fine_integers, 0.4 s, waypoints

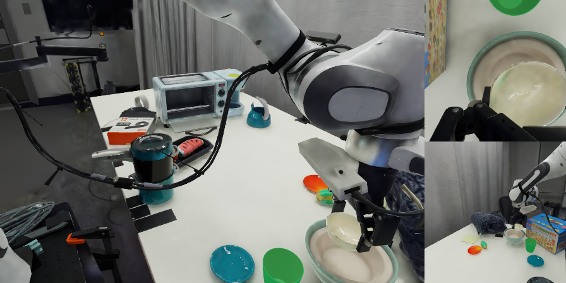R 620 -246 143, 0 -1 -100, 35 94 -1, 82. Camera 237 -435 519, 40 78 -47, 89 -45 0
61991,-24581,14309,-5656,-30887,89,8152

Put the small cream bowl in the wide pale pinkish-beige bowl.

64217,-25236,13190,-5537,-30888,119,4138
